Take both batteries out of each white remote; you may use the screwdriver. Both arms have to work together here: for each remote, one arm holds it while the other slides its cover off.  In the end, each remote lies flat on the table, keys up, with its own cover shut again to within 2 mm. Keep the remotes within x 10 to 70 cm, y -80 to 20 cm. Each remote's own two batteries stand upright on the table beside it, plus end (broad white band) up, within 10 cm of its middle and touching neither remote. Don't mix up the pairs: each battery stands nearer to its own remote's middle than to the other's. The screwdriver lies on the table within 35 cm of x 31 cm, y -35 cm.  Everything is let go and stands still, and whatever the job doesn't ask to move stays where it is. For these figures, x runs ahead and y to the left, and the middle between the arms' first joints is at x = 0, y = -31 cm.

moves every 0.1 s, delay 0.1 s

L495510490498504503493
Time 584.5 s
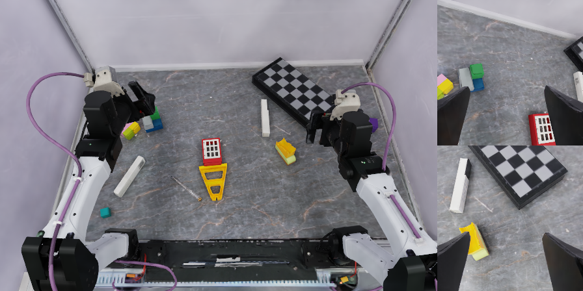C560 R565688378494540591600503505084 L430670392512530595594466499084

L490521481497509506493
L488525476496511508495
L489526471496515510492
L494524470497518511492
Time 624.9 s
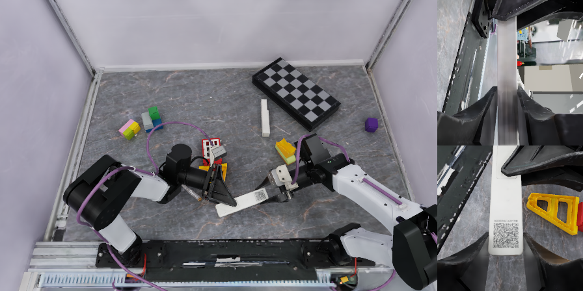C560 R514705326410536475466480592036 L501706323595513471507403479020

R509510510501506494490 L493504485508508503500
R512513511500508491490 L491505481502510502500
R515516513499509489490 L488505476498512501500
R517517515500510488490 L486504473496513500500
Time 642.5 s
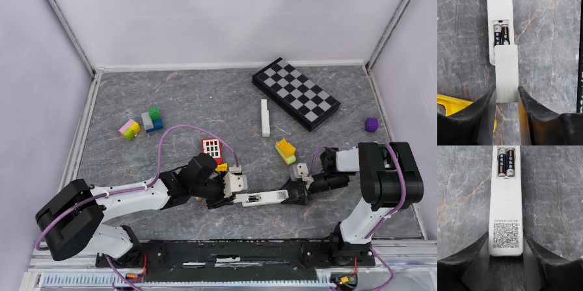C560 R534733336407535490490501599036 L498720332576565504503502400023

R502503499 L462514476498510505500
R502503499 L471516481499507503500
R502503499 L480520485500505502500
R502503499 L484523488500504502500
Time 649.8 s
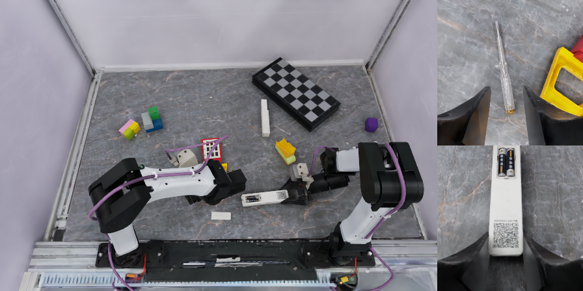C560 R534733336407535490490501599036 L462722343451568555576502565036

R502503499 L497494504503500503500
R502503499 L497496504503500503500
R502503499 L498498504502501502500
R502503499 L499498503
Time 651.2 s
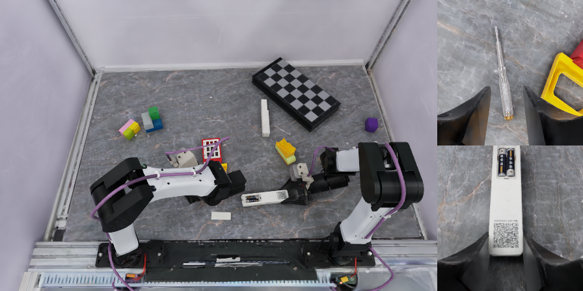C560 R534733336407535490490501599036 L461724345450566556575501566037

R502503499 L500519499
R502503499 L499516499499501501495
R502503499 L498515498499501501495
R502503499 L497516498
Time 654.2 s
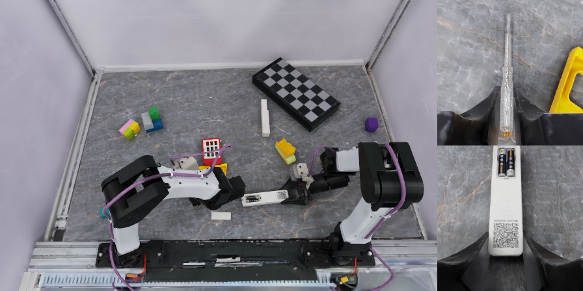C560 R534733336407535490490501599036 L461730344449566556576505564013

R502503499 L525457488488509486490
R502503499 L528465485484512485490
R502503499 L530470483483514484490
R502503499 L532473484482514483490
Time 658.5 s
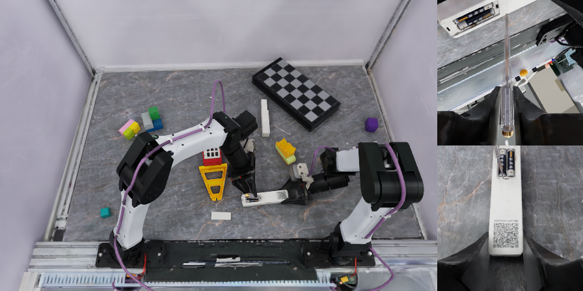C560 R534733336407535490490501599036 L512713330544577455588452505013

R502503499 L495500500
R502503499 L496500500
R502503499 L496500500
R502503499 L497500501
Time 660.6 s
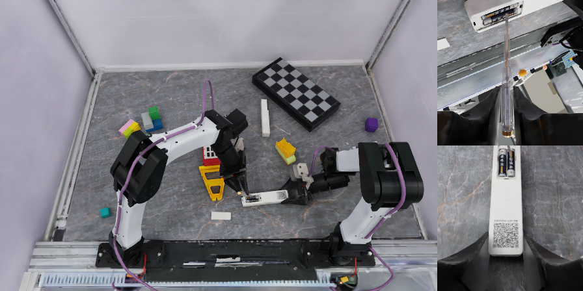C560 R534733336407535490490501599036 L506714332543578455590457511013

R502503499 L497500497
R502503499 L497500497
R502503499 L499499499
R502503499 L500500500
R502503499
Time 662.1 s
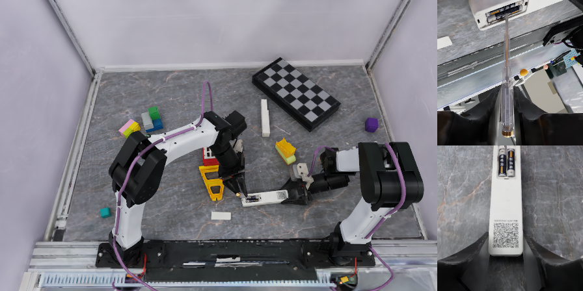C560 R534733336407535490490501599036 L505714331543578454590457512013

R502503499 L501503499
R502503499 L500503499
R502503499 L500503500
R502503499 L500503499
R502503499 L500503497499501501490
R502503499 L500505497498501502490
R502503499 L500508498498501502490
R502503499 L500509498497501502490
R502503499 L501508499498501502490
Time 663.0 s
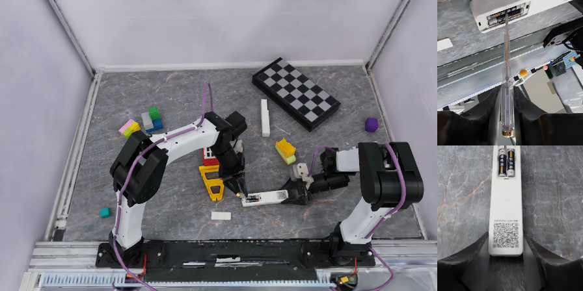C560 R534733336407535490490501599036 L505715331542578453590458512013

R502503499 L501507500
R502503499 L501505500
R502503499 L501505500
R502503499 L501505500
R502503499 L501505500
R502503499 L501505500
R502503499 L501504500
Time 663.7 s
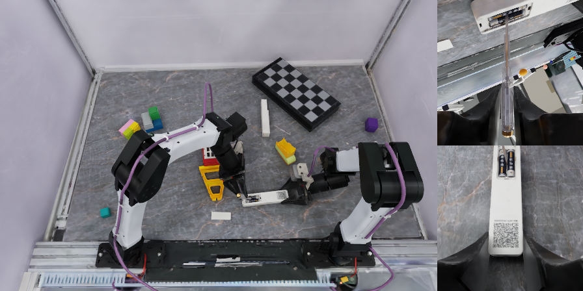C560 R534733336407535490490501599036 L505716331542577453590459513013

R502503499 L500504500
R502503499 L500504500
R502503499 L500504500
R502503499 L500504500
R502503499 L500504500
R502503499 L500504500
R502503499 L501508502502501501490
R502503499 L501511505503501502490
R502503499 L502516508505501502490
R502503499 L502520511507501503490
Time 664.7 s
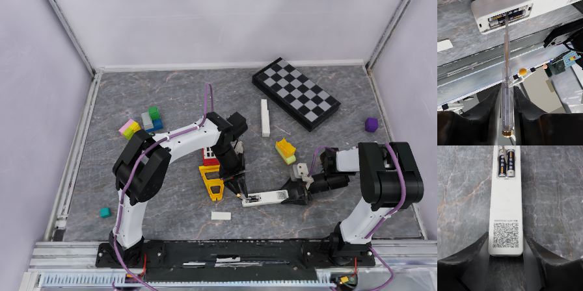C560 R534733336407535490490501599036 L505716331542577452590459513013

R502503499 L501524513508501503490
R502503499 L502526515509501503490
R502503499 L502529516510501503490
R502503499 L502530517511501503490
R502503499 L503532519512501503490
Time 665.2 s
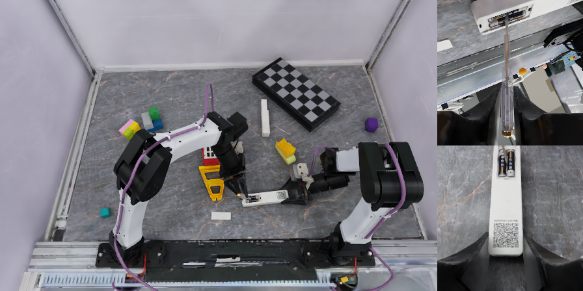C560 R534733336407535490490501599036 L506716331541577452591460513013

R502503499 L503534521513501503490
R502503499 L503536522514501504490
R502503499 L503537523515501504490
R502503499 L503537523515501504490
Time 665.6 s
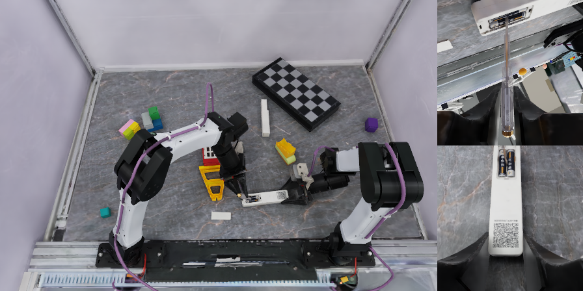C560 R534733336407535490490501599036 L506716331541577452591460513013

R502503499 L503536523515501504490
R502503499 L503536523515501504490
R502503499 L503536523515501504490
R502503499 L503536523515501503490
R502503499 L503535523515501504490
R502503499 L503535523515501504490
R502503499 L502535523515501504490
R502503499 L502535523515501503490
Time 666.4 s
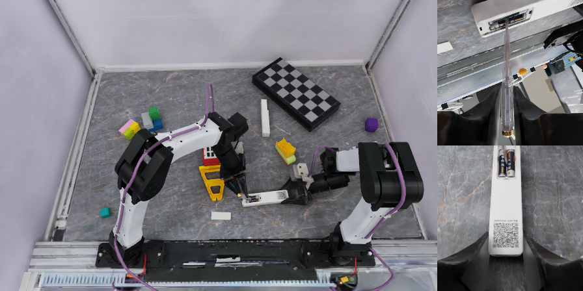C560 R534733336407535490490501599036 L506717331541577451591460514013

R502503499 L502534523515501503490
R502503499 L502534523515501503490
R502503499 L502534523515501503490
R502503499 L502534523515501503490
R502503499 L502527517512501503490
R502503499 L501521512509501502490
R502503499 L500517509514503498490
R502503499 L498512506519506493490
R502503499 L499511503524508495490
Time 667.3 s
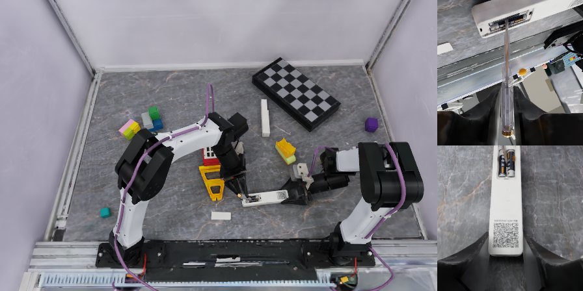C560 R534733336407535490490501599036 L506717331542577452590459513013

R502503499 L501509502527511498490
R502503499 L502507501528512502490
R502503499 L502506500527512503490
R502503499 L502506499526512503490
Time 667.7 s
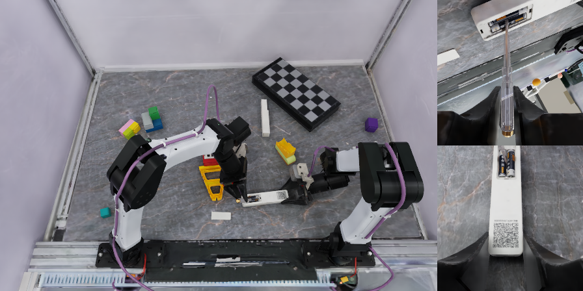C560 R534733336407535490490501599036 L505718329539584463591458498013

R502503499 L502505499524511504490
R502503499 L501504501519509502490
R502503499 L500503500517508502490
R502503499 L498501499517508503490
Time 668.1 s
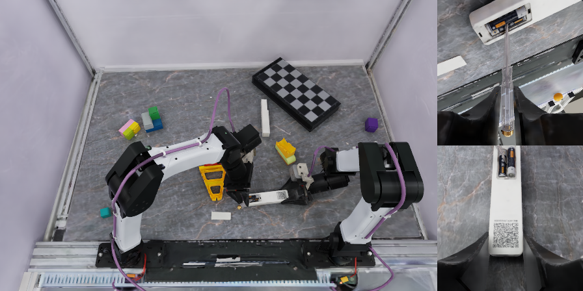C560 R534733336407535490490501599036 L506719327531592475592464482013

R502503499 L498500499516507503490
R502503499 L497500498517508504490
R502503499 L496500497517508504490
R502503499 L496499498515507503490
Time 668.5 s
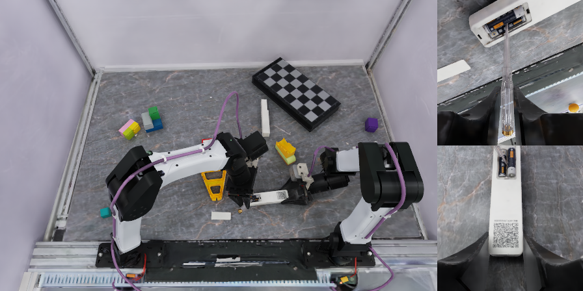C560 R534733336407535490490501599036 L507720326526595485592471472013

R502503499 L495498500511505502490
R502503499 L495496501506503500490
R502503499 L495495501504502500490
R502503499 L495495501503502499490
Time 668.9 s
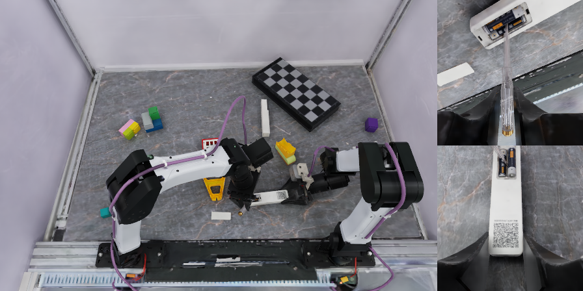C560 R534733336407535490490501599036 L507721326523597492591476467013

R502503499 L495495501503502499490
R502503499 L496495501
R502503499 L498495501
R502503499 L500494501
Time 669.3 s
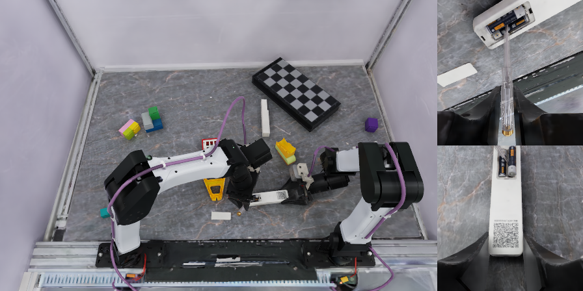C560 R534733336407535490490501599036 L506721326522597493591477465013

R502503499 L501494500
R502503499 L501495500
R502503499 L502496500
R502503499 L502498500
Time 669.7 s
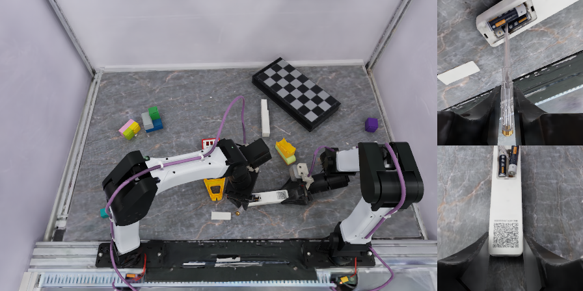C560 R534733336407535490490501599036 L505720326522597494591477464013

R502503499 L502499500
R502503499 L502499500
R502503499 L502499500
R502503499 L502499500
R502503499 L502499500
R502503499 L502499500
R502503499 L502499500
R502503499 L502499500
R502503499 L502499501
R502503499
R502503499
R502503499
R502503499
R502503499 L501497503497502500490
R502503499 L501495505494505501490
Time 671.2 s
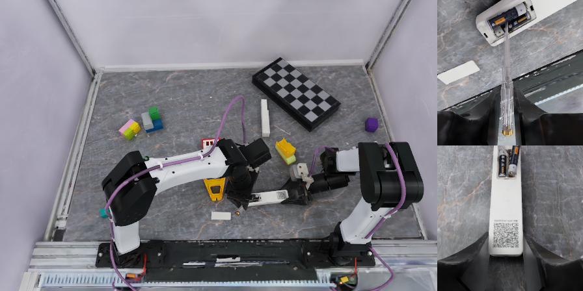C560 R534733336407535490490501599036 L505720326523597494590477464013

R502503499 L499496507491508502490
R502503499 L495502507488510504490
R502503499 L488510505486511507490
R502503499 L486510502485512507490
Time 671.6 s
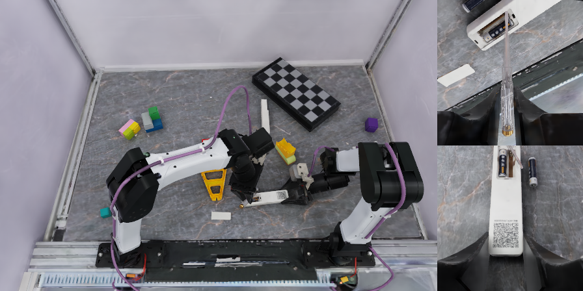C560 R534733336407535490490501599036 L508716330526596490587472460013

R502503499 L487508501485513506490
R502503499 L488506501485513505490
R502503499 L488506501485513504490
R502503499 L487507501485513504490
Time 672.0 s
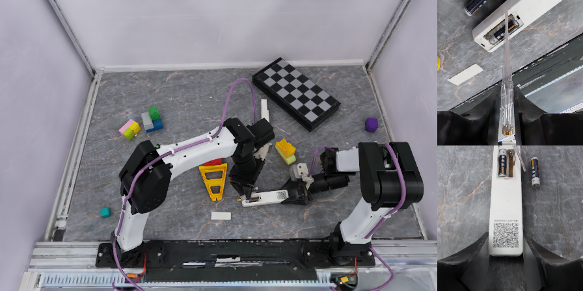C560 R534733336407535490490501599036 L508716333522595478583470453013

R502503499 L487505498487509504490
R502503499 L488503495490506503490
R502503499 L489501492492504503490
R502503499 L491500492494502502490
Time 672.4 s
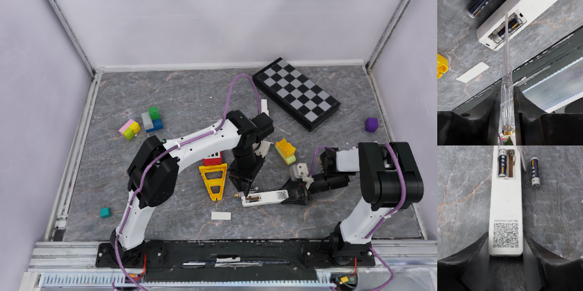C560 R534733336407535490490501599036 L506716335519594471579467449013

R502503499 L492498494495501501490
R502503499 L493497495496500501490
R502503499 L493497495496500501490
R502503499 L493497496496500501490
R502503499 L493497497496500501490
R502503499 L493497499496499501490
R502503499 L493497502497498501490
R502503499 L493497505497498500490
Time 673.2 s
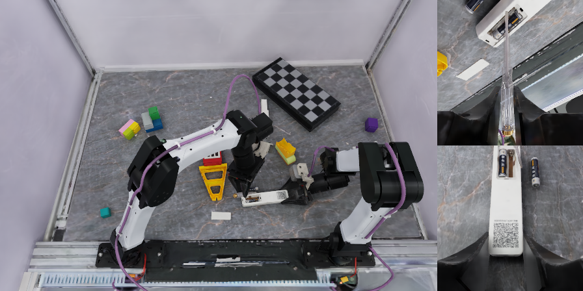C560 R534733336407535490490501599036 L506715334519593469579467448013

R502503499 L494497504497498500490
R502503499 L494498502497499500490
R502503499 L495498499497499500490
R502503499 L496498498497500500490
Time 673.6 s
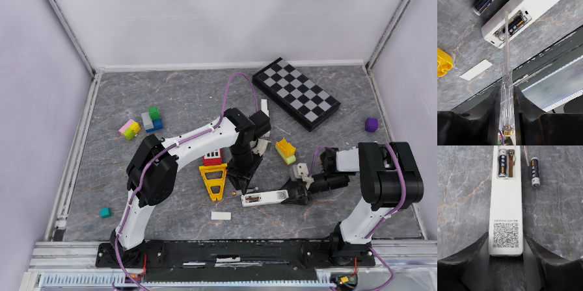C560 R534733336407535490490501599036 L505715336519593470580467449013

R502503499 L496498497497500500490
R502503499 L496498497497500500490
R502503499 L496498498497500501490
R502503499 L496498498
R502503499 L497499498
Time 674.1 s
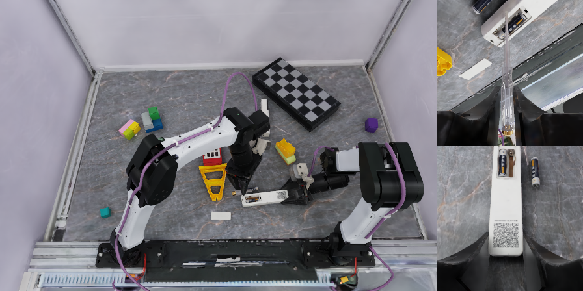C560 R534733336407535490490501599036 L505715336520593468580466450013

R502503499
R502503499
R502503499
R502503499
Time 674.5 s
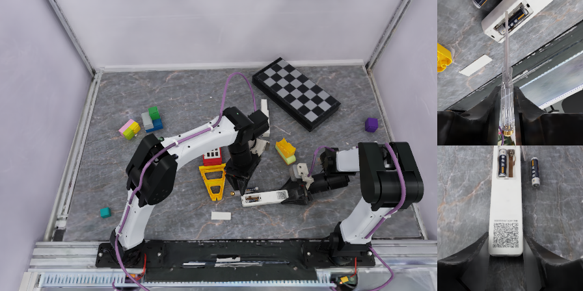C560 R534733336407535490490501599036 L504715335519593467580466450013

R502503499
R502503499
R502503499
R502503499 L496501495506505498490
R502503499 L492500490511510496490
R502503499 L488500487517515494490
R502503499 L488498489521518493490
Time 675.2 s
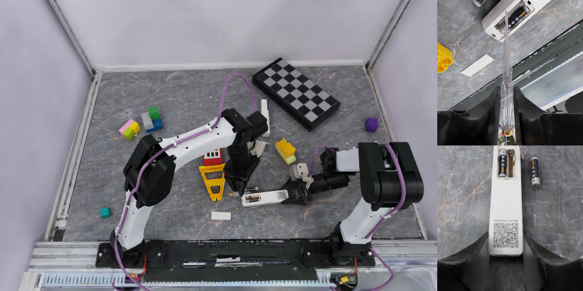C560 R534733336407535490490501599036 L501715333519593469577466445013

R502503499 L492499496523521492490
R502503499 L493503503522522493490
R502503499 L492507507520523495490
R502503499 L491508508519524496490
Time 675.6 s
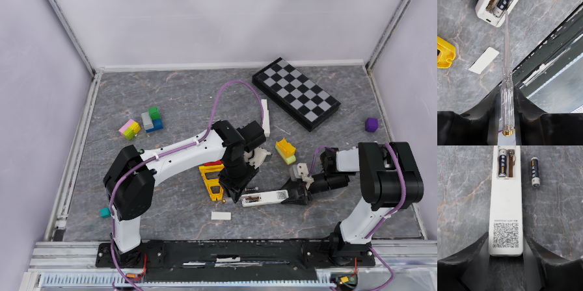C560 R534733336407535490490501599036 L499713330521596481561472426013

R502503499 L491507508519525496490
R502503499 L492505508519526495490
R502503499 L494504510519527495490
R502503499 L495504511519527495490
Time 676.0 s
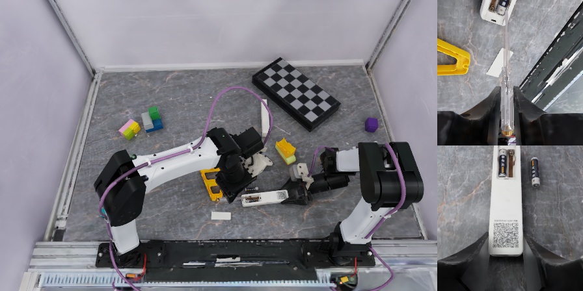C560 R534733336407535490490501599036 L497714330522597487543479412013

R502503499 L496505513519526495490
R502503499 L496506513519526495490
R502503499 L499505514519526496490
R502503499 L501503514519527498490
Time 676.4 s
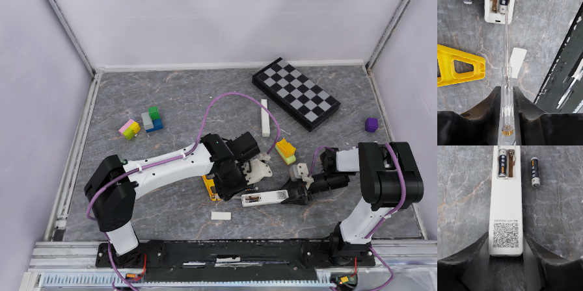C560 R534733336407535490490501599036 L495714332524597494520489403013

R502503499 L504502515518527501490
R502503499 L504501514518527503490
R502503499 L505501514518526505490
R502503499 L506500515518526506490
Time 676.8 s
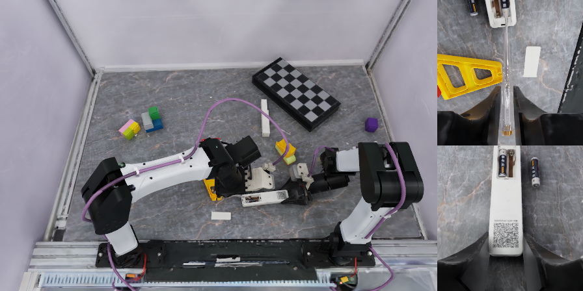C560 R534733336407535490490501599036 L496714335524597500494501400013

R502503499 L508499516518526507490
R502503499 L509500517517525507490
R502503499 L509503516517525508490
R502503499 L508504515517525509490
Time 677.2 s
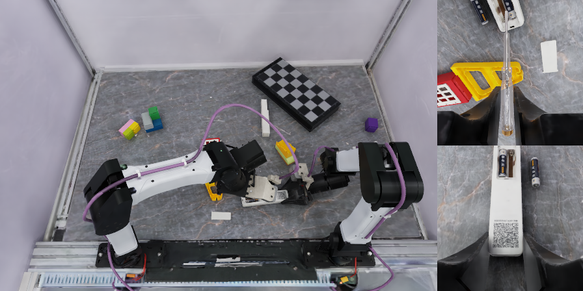C560 R534733336407535490490501599036 L499712337522597507469514406013

R502503499 L509504515515526510490
R502503499 L510502516514526509490
R502503499 L512503518510526510490
R502503499 L511504518507527511490
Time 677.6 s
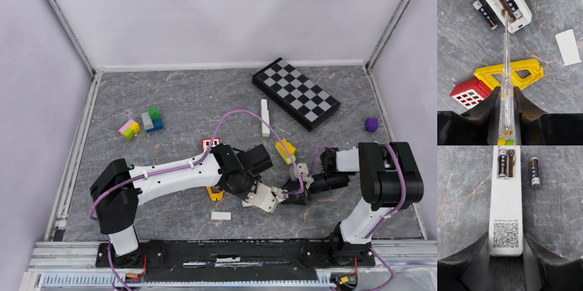C560 R534733336407535490490501599036 L501712340518598513447521418013

R502503499 L511505517505526511490
R502503499 L508506516503524511490
R502503499 L505506513502521510490
R502503499 L502506510501514508490
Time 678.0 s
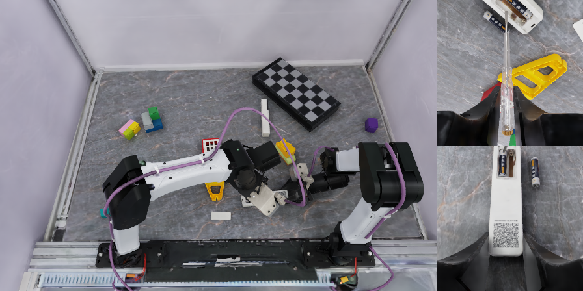C560 R534733336407535490490501599036 L507712343514598512425519436013

R502503499 L501507508501512507490
R502503499 L501508507500511507490
R502503499 L504509508500512507490
R502503499 L505509509499512508490
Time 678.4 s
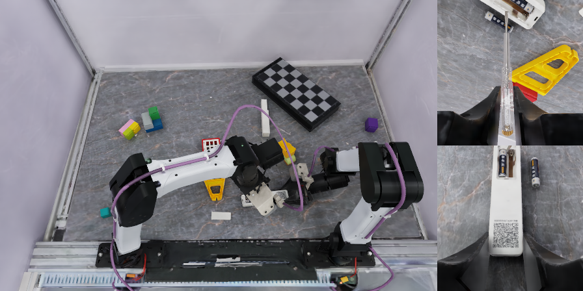C560 R534733336407535490490501599036 L508712345511599511418516445013

R502503499 L502509506499509507490
R502503499 L499508504499506505490
R502503499 L496508501500503504490
R502503499 L496508501500501503490
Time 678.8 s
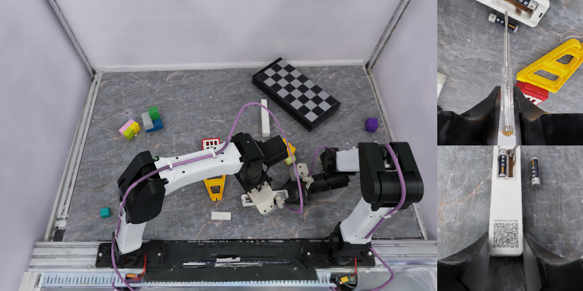C560 R534733336407535490490501599036 L510712346509599510413512452013

R502503499 L497508502
R502503499 L497508502
R502503499 L497507502
R502503499 L497507502
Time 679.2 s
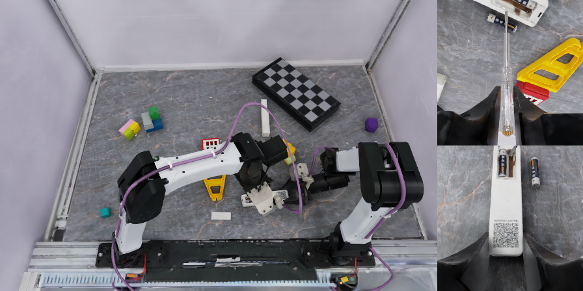C560 R534733336407535490490501599036 L510712346508599510413512453013

R502503499 L497506501
R502503499 L498504501
R502503499 L498502501
R502503499 L498502501
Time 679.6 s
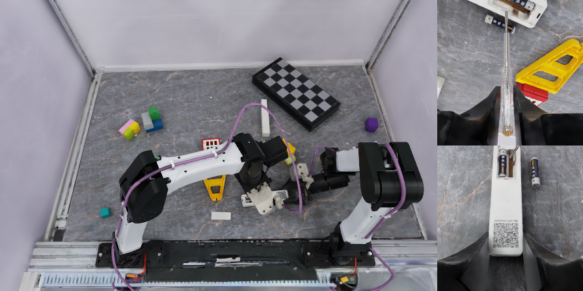C560 R534733336407535490490501599036 L509714346507599509413511453013

R502503499 L498501501
R502503499
R502503499
R502503499
R502503499
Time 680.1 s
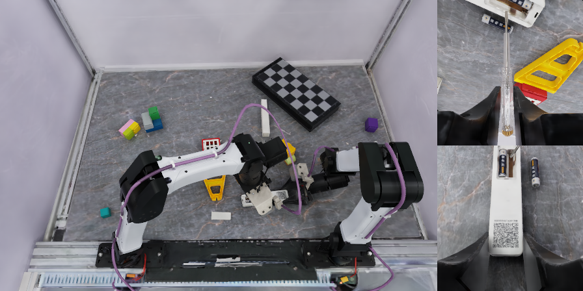C560 R534733336407535490490501599036 L509714346506599509412510453013

R502503499
R502503499 L500502500
R502503499 L500505500
R502503499 L500507499
R502503499 L500508499
R502503499 L501506499
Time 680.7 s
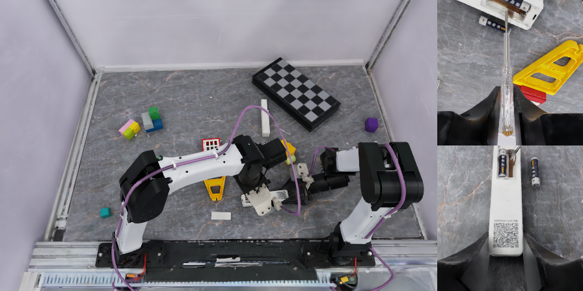C560 R534733336407535490490501599036 L508716346505599509412509453013

R502503499 L502503500
R502503499 L503500500
R502503499 L503498500
R502503499 L502499500
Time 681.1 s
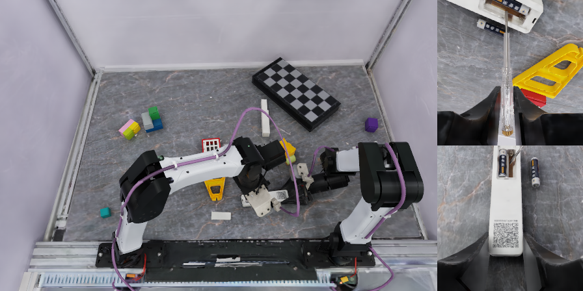C560 R534733336407535490490501599036 L508718346506599510412509453013

R502503499 L501499499
R502503499
R502503499
R502503499
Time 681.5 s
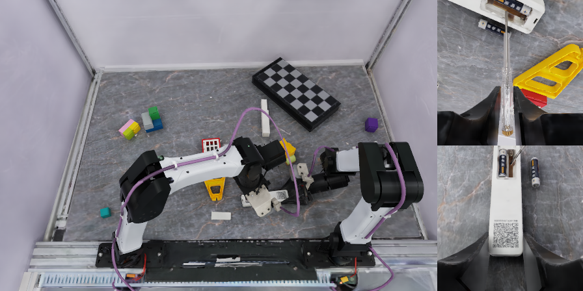C560 R534733336407535490490501599036 L509718346506599510412510453013

R502503499 L501498499
R502503499 L501501498
R502503499 L500504497
R502503499 L501506495499500500490
R502503499 L502507494498500500490
R502503499 L504504492498501499490
R502503499 L505505490497501499490
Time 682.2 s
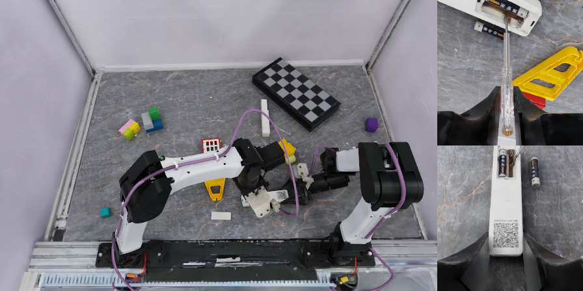C560 R534733336407535490490501599036 L508719346505599509412509453013

R502503499 L506506488496501499490
R502503499 L506506487495501498490
R502503499 L506506487495501498490
R502503499 L505505488496501499490
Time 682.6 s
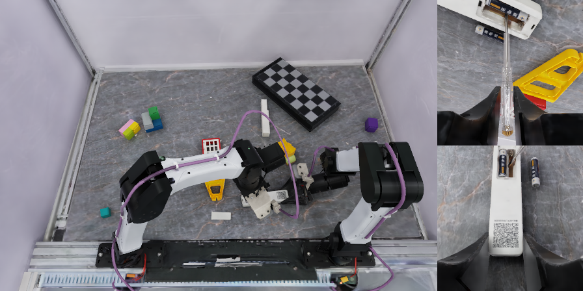C560 R534733336407535490490501599036 L508720345506599509412509453013

R502503499 L504506490491501499490
R502503499 L504507491487501498490
R502503499 L505507493484501498490
R502503499 L505508493481502498490
R502503499 L505508493480503498490
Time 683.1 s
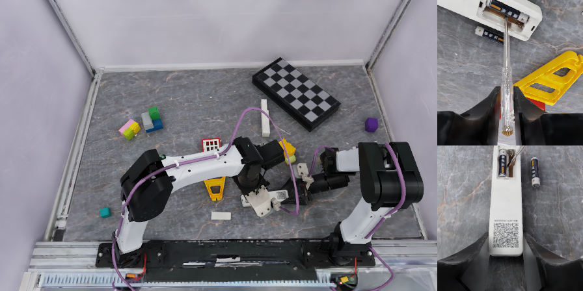C560 R534733336407535490490501599036 L508720346507600504413508451013

R502503499 L505507492479503497490
R502503499 L504506493480503497490
R502503499 L504505494481503497490
R502503499 L504503493485503498490
